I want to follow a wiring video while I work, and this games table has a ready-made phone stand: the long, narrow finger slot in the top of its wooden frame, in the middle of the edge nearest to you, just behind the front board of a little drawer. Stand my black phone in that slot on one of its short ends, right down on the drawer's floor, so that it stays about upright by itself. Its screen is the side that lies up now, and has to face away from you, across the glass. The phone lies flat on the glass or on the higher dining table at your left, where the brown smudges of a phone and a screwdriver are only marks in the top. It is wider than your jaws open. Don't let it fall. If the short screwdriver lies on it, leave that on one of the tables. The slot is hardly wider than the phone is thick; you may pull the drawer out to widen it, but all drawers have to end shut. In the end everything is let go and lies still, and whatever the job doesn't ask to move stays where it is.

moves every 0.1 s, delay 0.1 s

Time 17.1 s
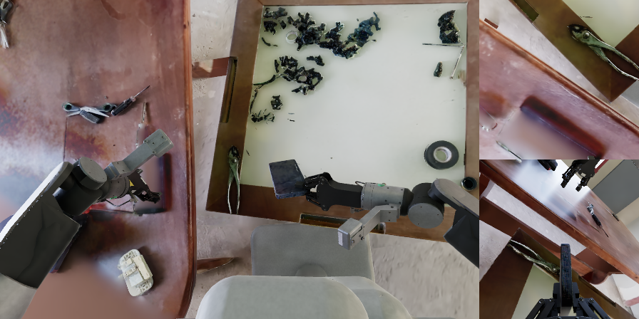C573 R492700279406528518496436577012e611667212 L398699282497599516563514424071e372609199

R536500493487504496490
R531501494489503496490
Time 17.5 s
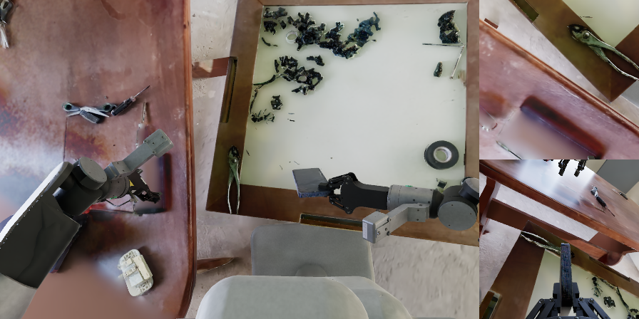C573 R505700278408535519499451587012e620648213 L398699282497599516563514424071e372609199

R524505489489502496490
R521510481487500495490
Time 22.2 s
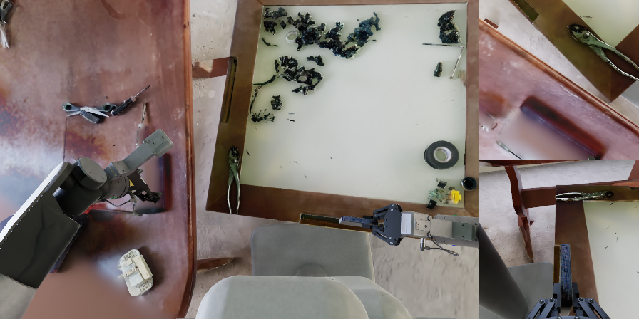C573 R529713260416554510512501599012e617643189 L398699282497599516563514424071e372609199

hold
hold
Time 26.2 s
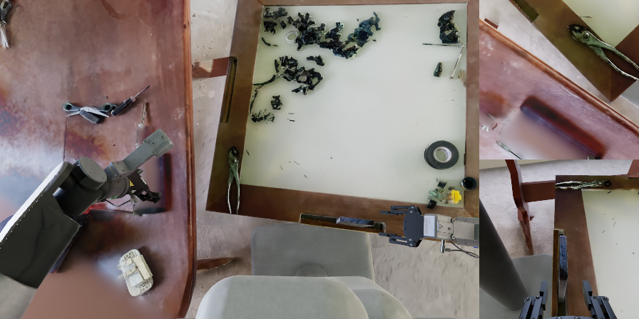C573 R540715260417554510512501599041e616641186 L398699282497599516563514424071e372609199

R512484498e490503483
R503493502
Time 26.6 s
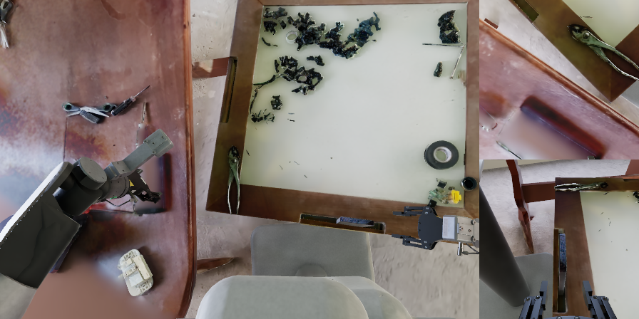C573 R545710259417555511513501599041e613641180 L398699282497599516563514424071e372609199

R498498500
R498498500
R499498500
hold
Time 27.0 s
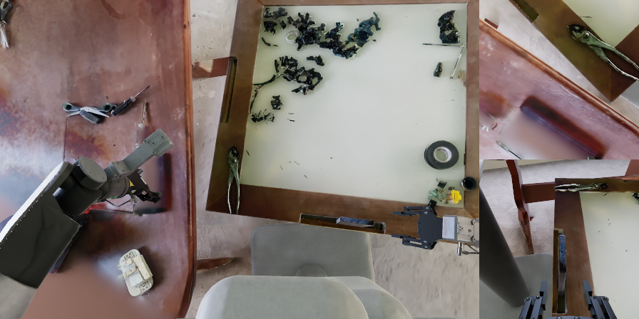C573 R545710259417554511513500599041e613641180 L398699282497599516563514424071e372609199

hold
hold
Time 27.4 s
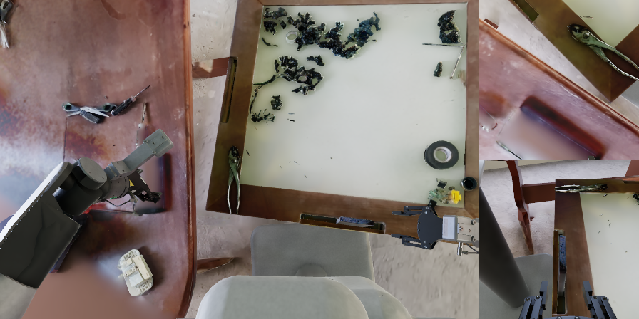C573 R545710259417554510513500599041e613641180 L398699282497599516563514424071e372609199

hold
hold
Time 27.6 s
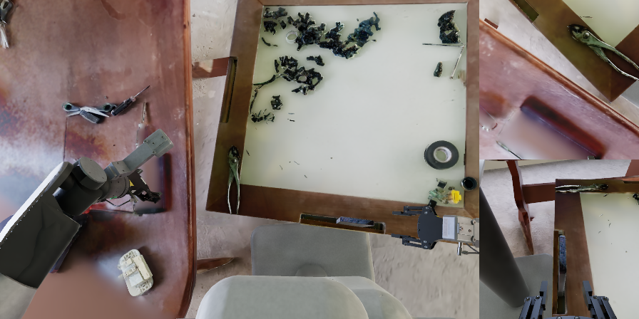C573 R545710259417554510513500599041e613641180 L398699282497599516563514424071e372609199

hold
hold
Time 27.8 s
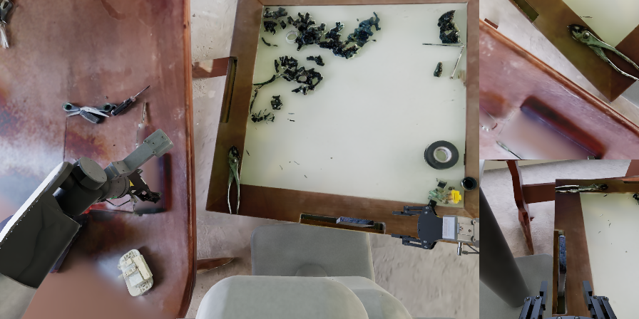C573 R545710259417554510513500599041e613641180 L398699282497599516563514424071e372609199

hold
hold
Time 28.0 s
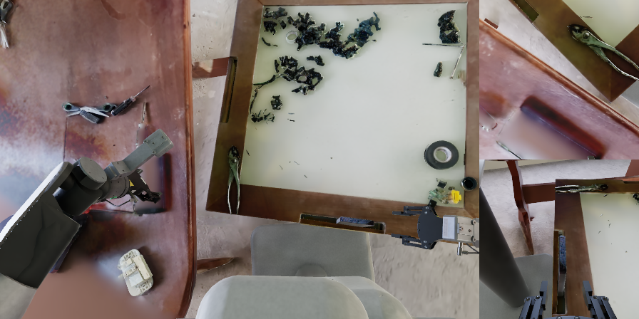C573 R545710259417554510513500599041e613641180 L398699282497599516563514424071e372609199

hold
hold
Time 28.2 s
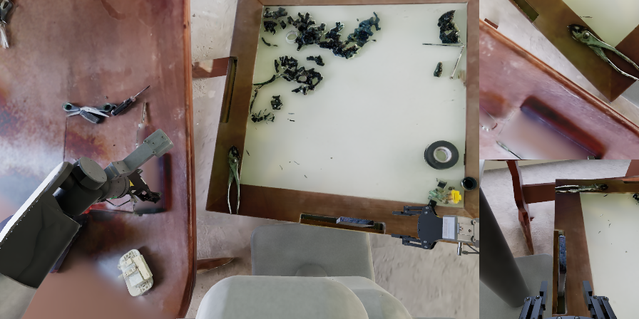C573 R545710259417554510513500599041e613641180 L398699282497599516563514424071e372609199

done
